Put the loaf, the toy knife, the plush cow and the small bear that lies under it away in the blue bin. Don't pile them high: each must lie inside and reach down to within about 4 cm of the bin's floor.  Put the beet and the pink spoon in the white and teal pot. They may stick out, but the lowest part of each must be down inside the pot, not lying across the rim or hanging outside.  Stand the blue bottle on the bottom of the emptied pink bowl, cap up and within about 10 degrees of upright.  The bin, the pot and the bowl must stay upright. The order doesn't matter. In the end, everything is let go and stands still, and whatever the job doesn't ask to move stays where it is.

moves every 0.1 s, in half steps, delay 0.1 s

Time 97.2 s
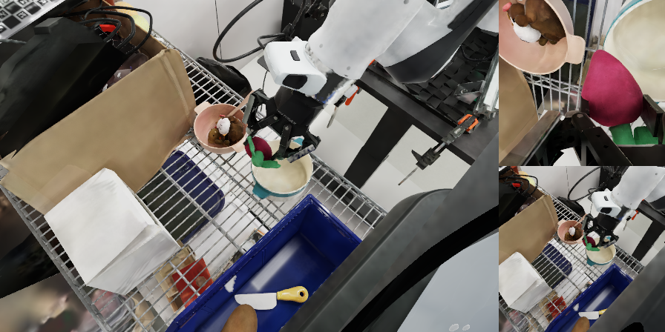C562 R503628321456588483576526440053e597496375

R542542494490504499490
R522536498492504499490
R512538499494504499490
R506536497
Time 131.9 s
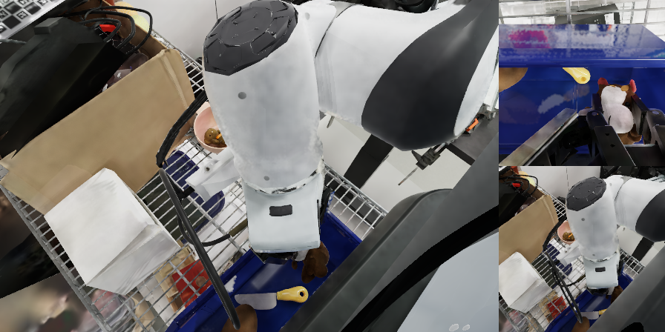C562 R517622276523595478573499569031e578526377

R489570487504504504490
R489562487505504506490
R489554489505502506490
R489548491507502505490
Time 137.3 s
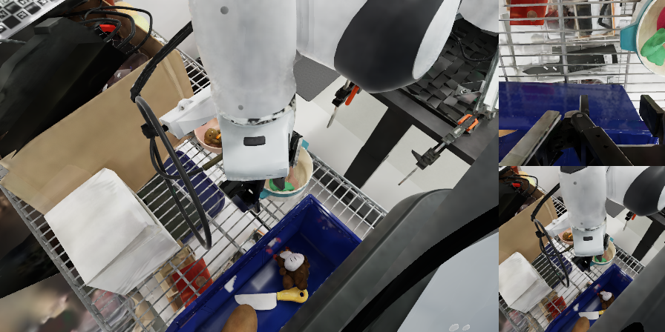C562 R504619297510599486571503570053e578513386

R473510573510484517500
R469512577510484519500
R464514584512482523500
R472510567510484519500
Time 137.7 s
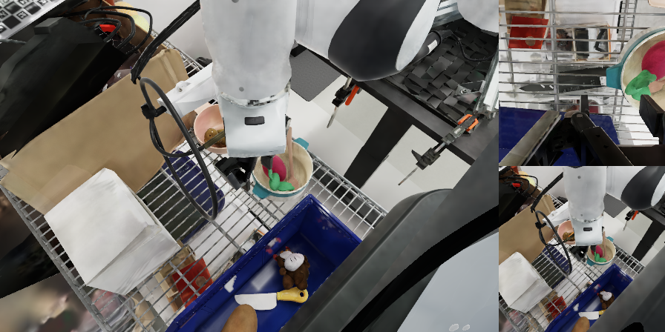C562 R499622308503600491568505573053e578509390

R472510569510482521500
R471510571510482523500
R463512580512480525500
R472508563512482519500
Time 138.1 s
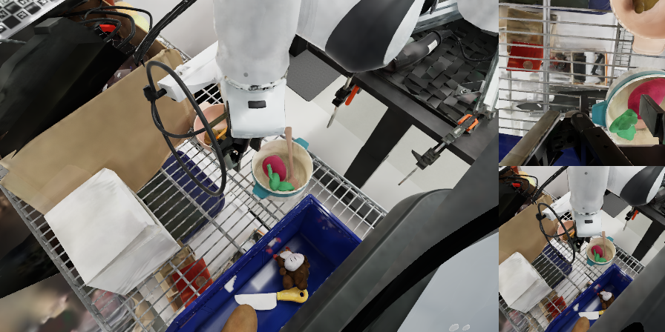C562 R494626321492600496563509578053e578506393

R472508565512482519500
R466508566512480521500
R463510570512480523500
R469506557510482519500
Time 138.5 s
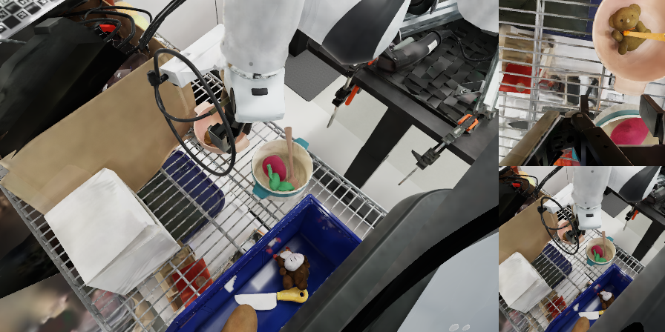C562 R490628330484599500558509581053e579504395

R473504551508484517500
R476502541508484515500
R477500534508486515500
R479498528507488513500
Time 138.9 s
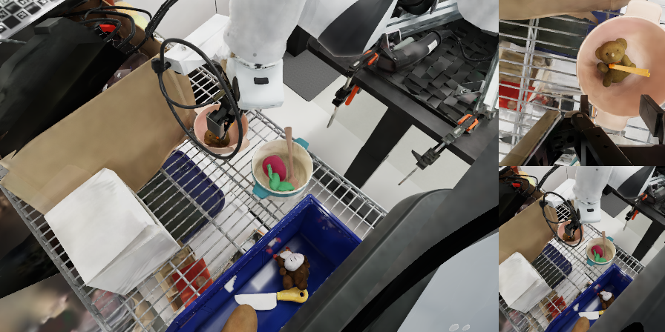C562 R486631340477597502553511584053e579502396

R482498522507488511500
R483496514507490511500
R485494509505490510500
R485494508505492510500
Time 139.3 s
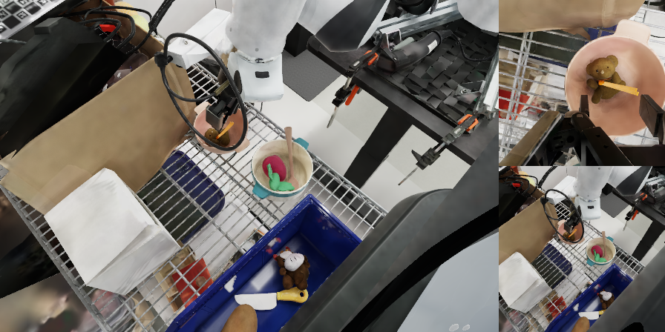C562 R484632345473596504550511586053e579502397

R486494505505492510500e507498485
R484494506505492510500
R488494501505494508500
R491492495505494506500
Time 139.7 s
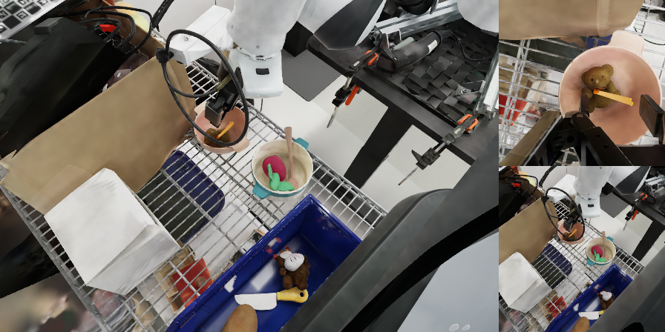C562 R483633348470595504548511587053e579502397

R493490491505494506500
R493490489505494506500
R493490487503494506500
R493490487503494506500
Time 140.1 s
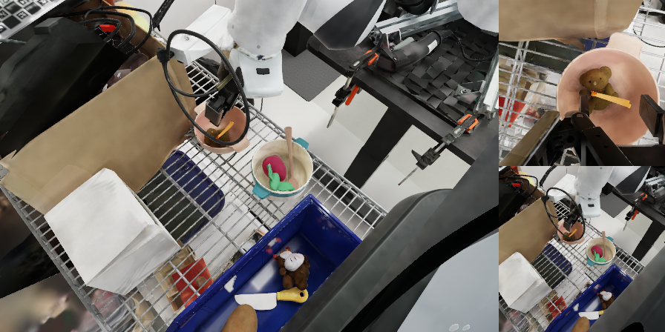C562 R483633348469595505548511587053e580502396

R493492491
R495496494
R496498496
R496500498
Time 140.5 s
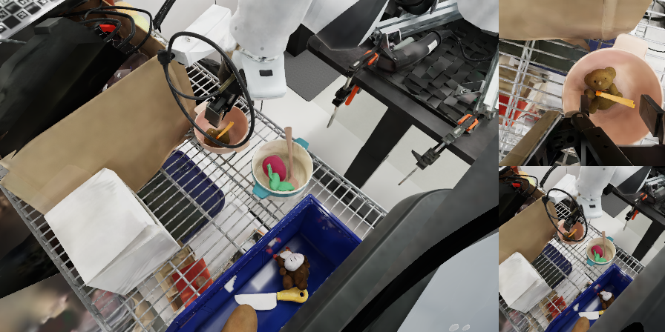C562 R482632347467594505545511588053e580501395

hold
hold
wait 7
R488528501498506496485
R480552504493512495485
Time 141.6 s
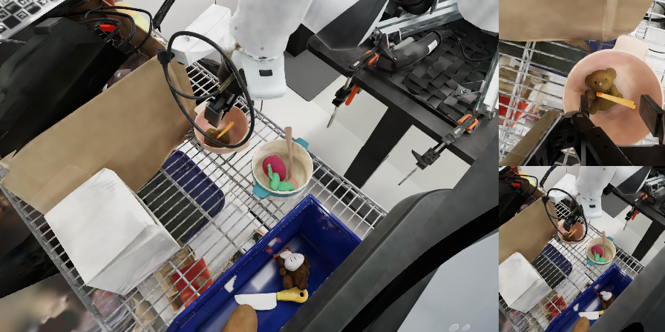C562 R482631347467594505546511588051e580502395

R482552504493512495488
R478564504495510494500
R478564500496506496500
R478562496496504496500
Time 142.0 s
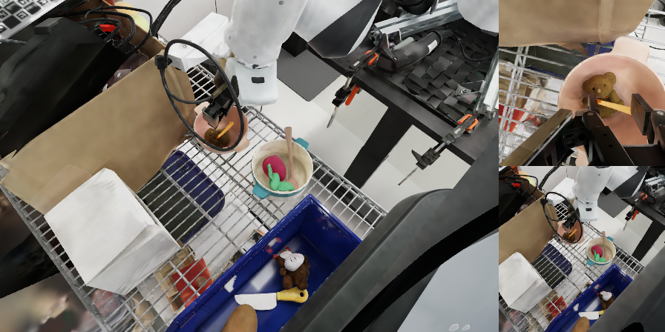C562 R480637348468595506549511586037e578506395

R481550494
R481544494
R481538494
R483534496
